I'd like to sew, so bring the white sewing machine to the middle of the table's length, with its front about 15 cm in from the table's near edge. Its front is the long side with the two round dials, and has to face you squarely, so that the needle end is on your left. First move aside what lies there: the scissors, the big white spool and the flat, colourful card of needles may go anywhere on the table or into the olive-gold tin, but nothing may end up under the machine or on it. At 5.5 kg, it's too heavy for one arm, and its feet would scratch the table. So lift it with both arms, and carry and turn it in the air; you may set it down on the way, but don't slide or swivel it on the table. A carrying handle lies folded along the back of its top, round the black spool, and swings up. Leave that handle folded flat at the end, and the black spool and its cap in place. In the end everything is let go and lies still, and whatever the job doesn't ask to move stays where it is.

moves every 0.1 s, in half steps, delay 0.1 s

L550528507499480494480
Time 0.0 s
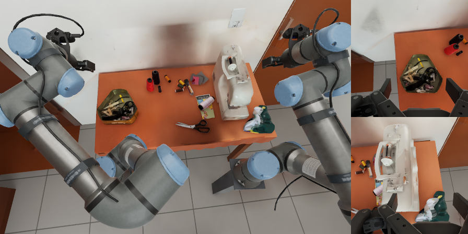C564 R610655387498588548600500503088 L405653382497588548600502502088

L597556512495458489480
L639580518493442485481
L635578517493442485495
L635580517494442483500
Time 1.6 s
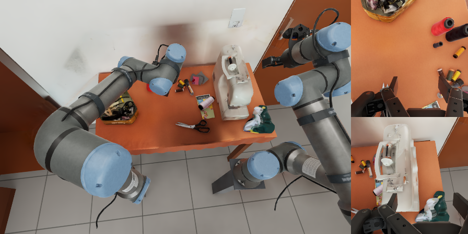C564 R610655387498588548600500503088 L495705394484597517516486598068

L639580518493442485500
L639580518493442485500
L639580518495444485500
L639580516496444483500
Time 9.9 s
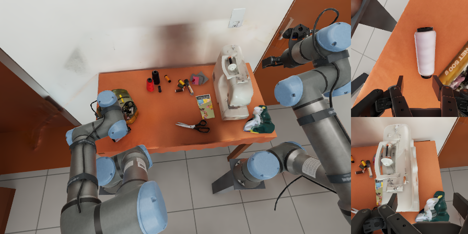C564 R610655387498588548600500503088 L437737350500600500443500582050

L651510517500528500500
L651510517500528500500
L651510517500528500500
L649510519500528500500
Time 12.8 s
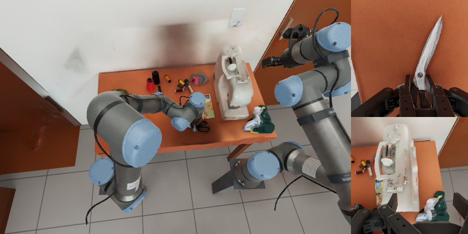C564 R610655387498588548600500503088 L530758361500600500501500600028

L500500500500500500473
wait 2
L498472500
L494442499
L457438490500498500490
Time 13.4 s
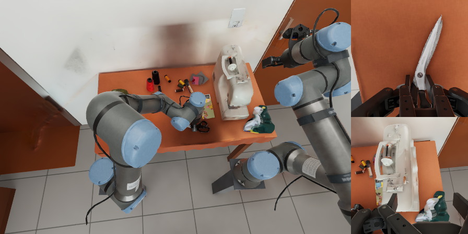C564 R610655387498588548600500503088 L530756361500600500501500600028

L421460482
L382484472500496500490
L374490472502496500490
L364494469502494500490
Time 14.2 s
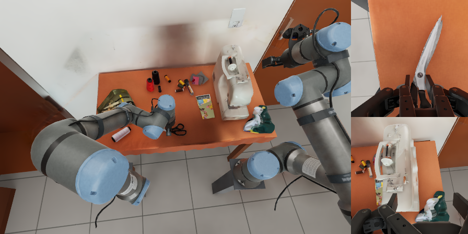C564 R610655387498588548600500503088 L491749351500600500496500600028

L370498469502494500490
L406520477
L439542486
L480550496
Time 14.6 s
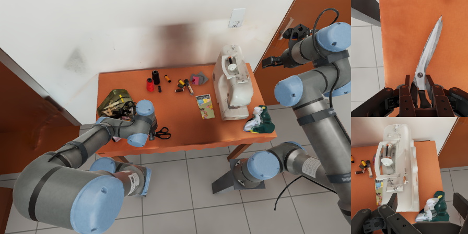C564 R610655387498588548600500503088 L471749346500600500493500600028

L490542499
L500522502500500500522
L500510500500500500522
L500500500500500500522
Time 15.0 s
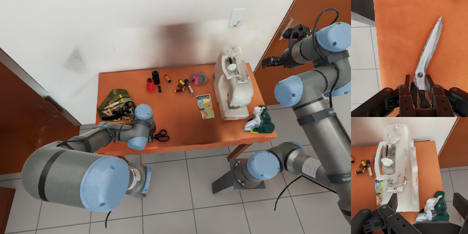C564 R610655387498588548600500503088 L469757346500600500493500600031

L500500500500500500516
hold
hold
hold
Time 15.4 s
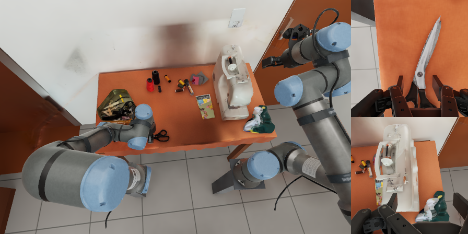C564 R610655387498588548600500503088 L469757346500600500493500600050

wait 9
L500462500
L500424500
L527414517500500496524
L551438531501500494524
L591476553501500490523
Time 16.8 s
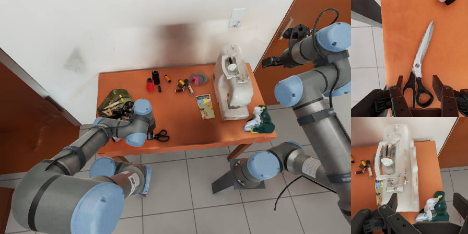C564 R610655387498588548600500503088 L471746347501600500493500600056

L612496563501500488512
L630512573501500486500
L630512573501500486500
L628512573501500486500
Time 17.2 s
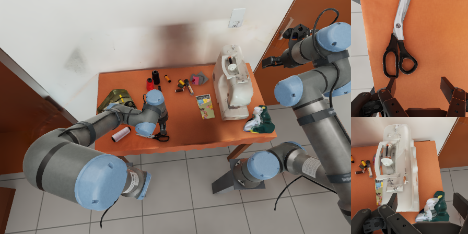C564 R610655387498588548600500503088 L491745358508600501493500600074

L628510571499500486500
L630510573499498486500
L630510573499498486500
L628512573501500486500
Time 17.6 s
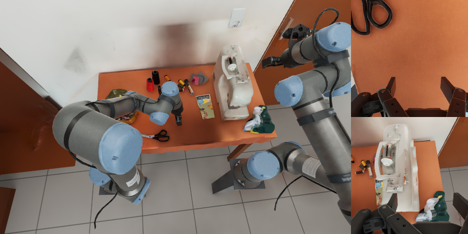C564 R610655387498588548600500503088 L514747372517599501492500600074

L628512571501500486500
L628512571501500486500
L630512571501498486500
L628512573501500486500
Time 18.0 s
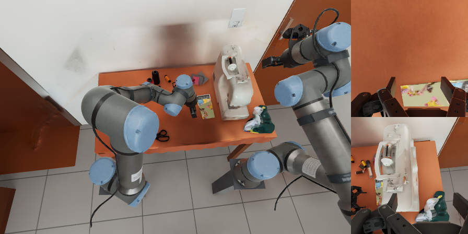C564 R610655387498588548600500503088 L537749385526597502492500600074

L628512573501500486500
L628512573499500486500
L630512571499500486500
L582508544501500490500
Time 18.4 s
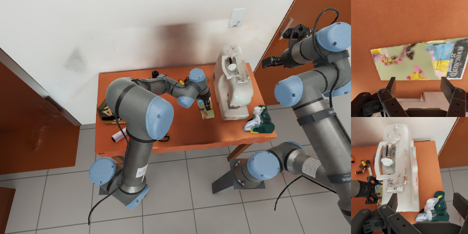C564 R610655387498588548600500503088 L560751398534594503492500600074

L536504518
hold
hold
hold
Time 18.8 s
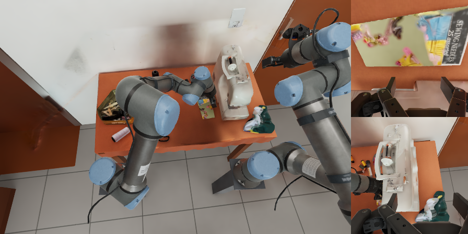C564 R610655387498588548600500503088 L567752402537593503492500600074

hold
L508514503
L514532503
L514542503
L508540501
L502528500
L500522500
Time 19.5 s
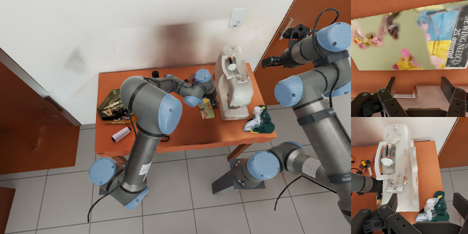C564 R610655387498588548600500503088 L569757403537593504492499600074

L498514500
L498512498
L498508498
L498506500
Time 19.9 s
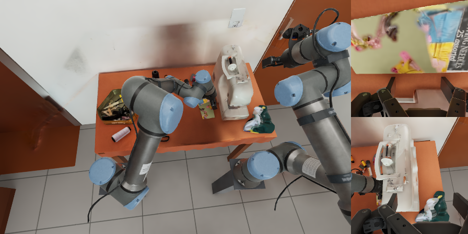C564 R610655387498588548600500503088 L569759403537593504492499600074

L498506500
L500504500
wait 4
L498502500
L496504500
L492506499
L490506499
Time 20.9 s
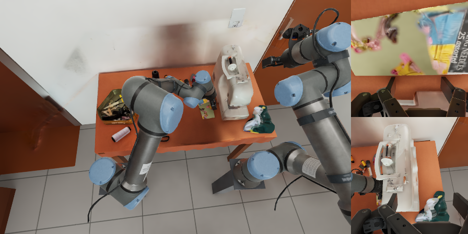C564 R610655387498588548600500503088 L569760403537593504492500600075

L490506499
L492506499
L500500500500500500500
hold
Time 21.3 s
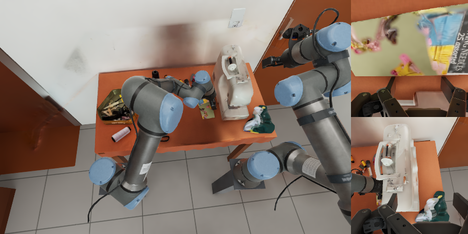C564 R610655387498588548600500503088 L569760403538593504492499600075

L500498500
hold
L488498499498492502500
L476498500498486502500
L466498499498478502500
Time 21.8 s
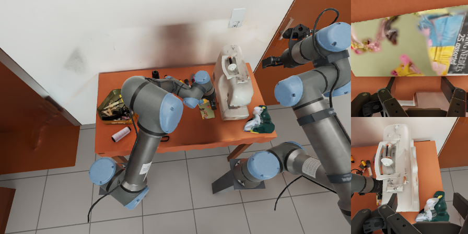C564 R610655387498588548600500503088 L568760403537593504490500599075

L466498501500478500500
L466498499500476500500
L466498499500476500500
L466498497500476500500
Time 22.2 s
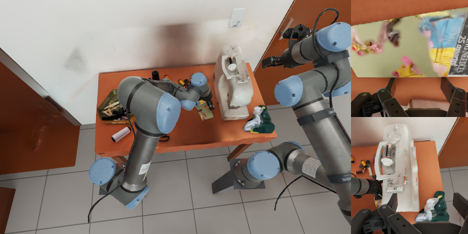C564 R610655387498588548600500503088 L562760403536593509476500597075

L466500497500476500500
L468500497500480500500
L468500495500480502500
L469498491500478502500
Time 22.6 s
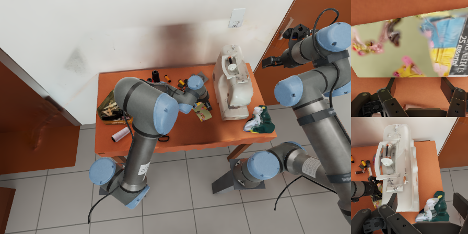C564 R610655387498588548600500503088 L556760402535593514463500593075

L467498489500476502500
L471498489500478500500
L471498489500480500500
L471500489500478500500
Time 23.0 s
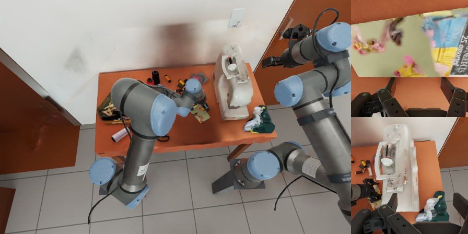C564 R610655387498588548600500503088 L551760400532593518450500587075

L467498487500476500500
L471498489500478500500
L469498485500478500500
L471496487500478500500
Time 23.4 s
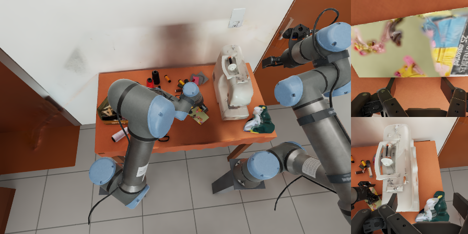C564 R610655387498588548600500503088 L546760399529593523439500579075

L469498485500476500500
L471498485500478500500
L456500476500466500500
L475500484500480500500
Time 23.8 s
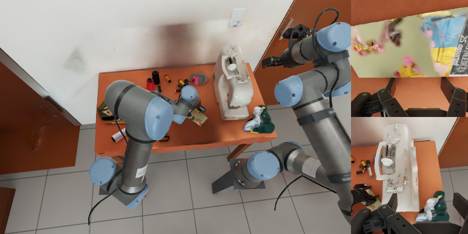C564 R610655387498588548600500503088 L541760396526593526428500570075

L474502479500476500500
L476502482500480500500
L476502480500478500500
L474502477500478500500
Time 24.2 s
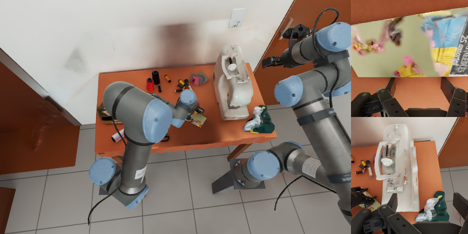C564 R610655387498588548600500503088 L536760394522593530420500559075

L472502473500476500500
L461506464500466500500
L462504462500464500500
L471506471500472500500
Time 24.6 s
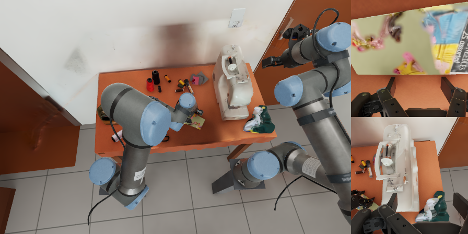C564 R610655387498588548600500503088 L534760392520593532415500553075

L455506449500456500500
L465504462500468500500
L500500500500500500500
L500500500500500500500
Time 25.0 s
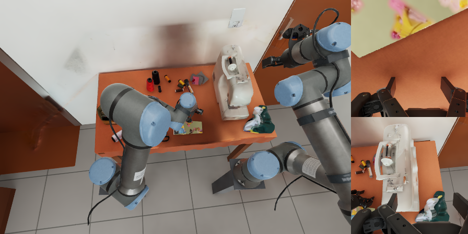C564 R610655387498588548600500503088 L533759391518593533412500548075

L502496502
L507490509
hold
hold
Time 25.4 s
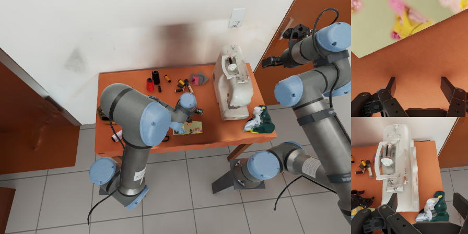C564 R610655387498588548600500503088 L533759392518593533412500548075

hold
hold
hold
hold
hold
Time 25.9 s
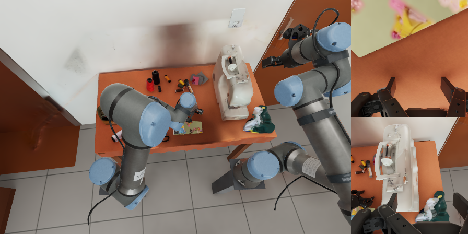C564 R610655387498588548600500503088 L533759392518593533412500548075

hold
L501482494500504502513
L501464488500506502513
L509462469495528510513
L515476453490546515500
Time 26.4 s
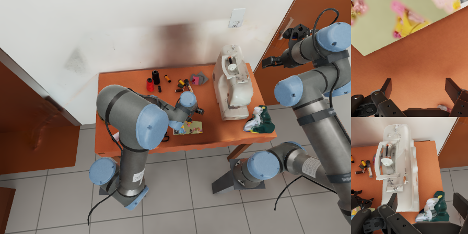C564 R610655387498588548600500503088 L533755390518593532414499551087

L520488440488564521500
L518490439488566521500
L520490438488568521500
L518490437486568521500
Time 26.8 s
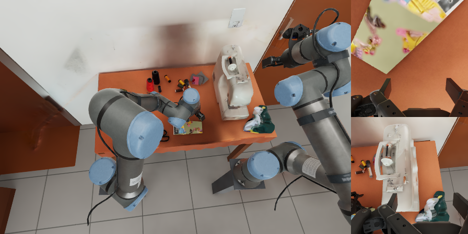C564 R610655387498588548600500503088 L535753380516597519439495579088

L520490436488568521500
L518490437488568523500
L518490437488568523500
L516490439488568523500
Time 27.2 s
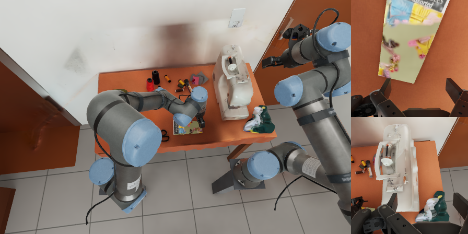C564 R610655387498588548600500503088 L538751370509599507472496596088

L512494459493544513500
L506500482497520506500
hold
hold
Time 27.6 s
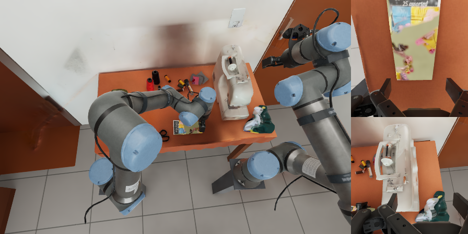C564 R610655387498588548600500503088 L540750362500600500502500600088

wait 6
L500522496500498500500
L499542492
L499556492
L499550494
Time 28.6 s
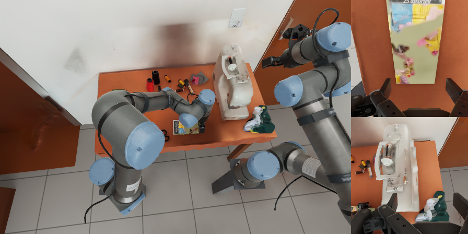C564 R610655387498588548600500503088 L540753362500600500501500600088

L500538498
L500526498
L502512498
L500506498
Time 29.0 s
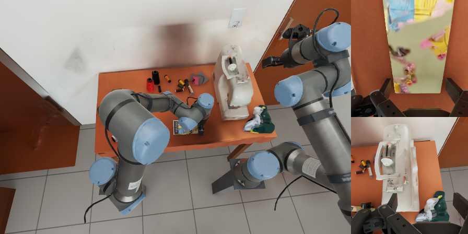C564 R610655387498588548600500503088 L540761361500600500501500600088

L500502498500498500496
L500500500
L502498500500498500485
L502498500500500500488
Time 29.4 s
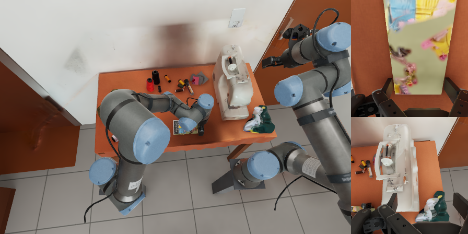C564 R610655387498588548600500503088 L540761361500600500500500600084

L500498500500500500489
L496496498500500500493
L498496498500500500493
L500498500500500500493
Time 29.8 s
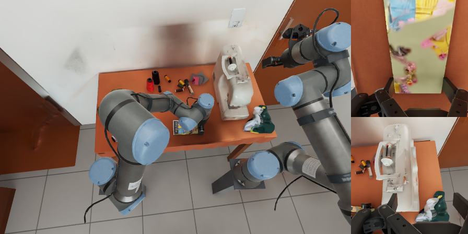C564 R610655387498588548600500503088 L540761361500600500501500600079

hold
L502496502
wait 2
L501478486500496500490
L503458474500494500490
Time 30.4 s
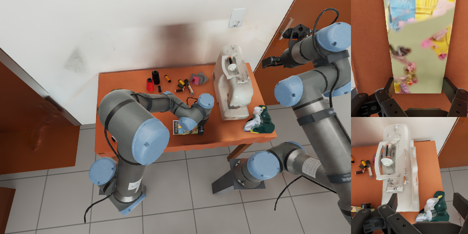C564 R610655387498588548600500503088 L540760361500600500500500600079

L507474448500488500490
L508506435500486500490
L507530448500488500490
L502530476
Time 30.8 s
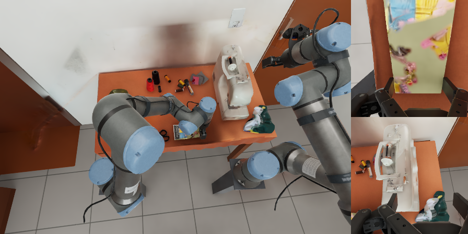C564 R610655387498588548600500503088 L541757354500600500494500600079

L500520498500500500514
L500510498500500500509
L500502498500500500509
hold
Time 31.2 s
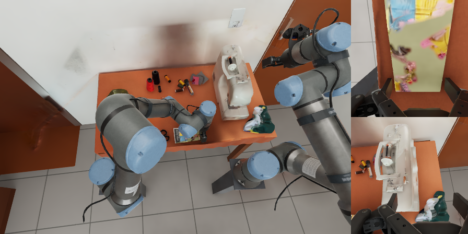C564 R610655387498588548600500503088 L541760351500600500492500600085

hold
hold
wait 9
R494504523491498509460 L500462504500504498460
R485510547482496518460 L497424506502506496460
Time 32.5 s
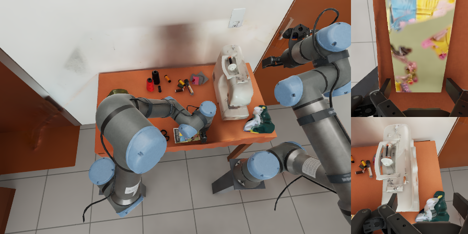C564 R610655387498588548600500503088 L541760350500600500492500600088

R481512567475494526460 L495380530515524485460
R479512566477494528470 L491368549529538475468
R482512565477494528486 L489362569538554465483
R482512565475494526493 L491364569540556462493
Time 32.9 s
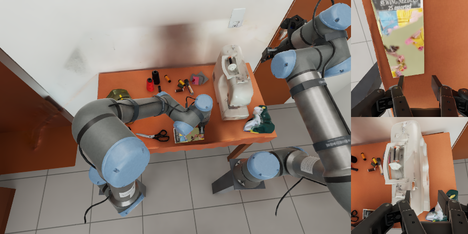C564 R607657398483592535598517505044 L540741356511599510508489599044

R482512565475492526500 L504374579540558462500
R481512567475492526500 L512382586540558462500
R482514565477494528500 L528394599540560462500
R482512565475494526500 L536402606542560460500
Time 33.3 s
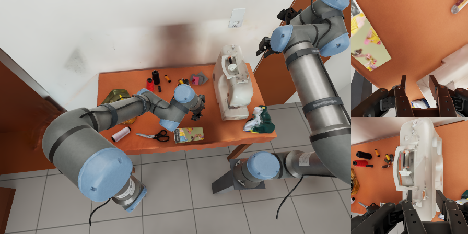C564 R603659409466592519594533506040 L541719370540588524536461585040

R482512565475494526500 L549412613544562460500
R481510567475492526500 L553416618544562460500
R481512567475494528500 L557418618544562460500
R481512567475494528500 L555418618542562458500
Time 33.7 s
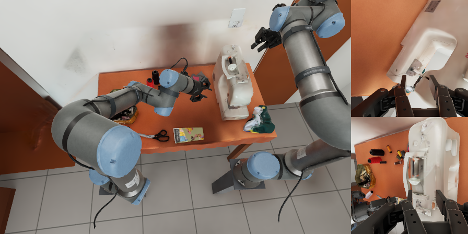C564 R600661421451587504587549503040 L550703390570568523550431552040

R482512565475494526500 L555418616542562458500
R482510565477494526500 L553418618542562458500
R488508541484496517500 L535448576529540475500
R496504520493498507500 L515478536513518489500
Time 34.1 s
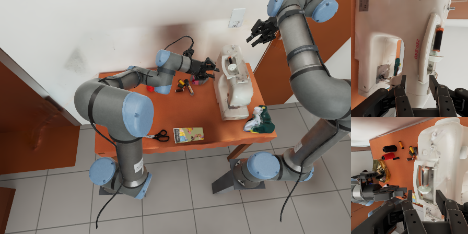C564 R596663432438578490578562498040 L560689410590543507541410514040

hold
hold
hold
hold
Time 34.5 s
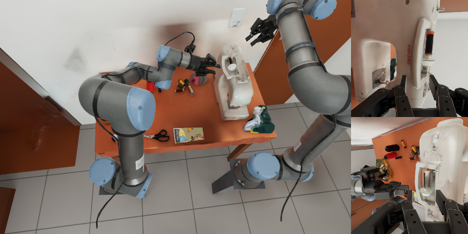C564 R596663434437576488577564497040 L561688413591541504540409509040

hold
R496504500 L530510499
R492508499 L560522498
R490512497 L576532499
R490510497 L568532503
R490510497 L542522504
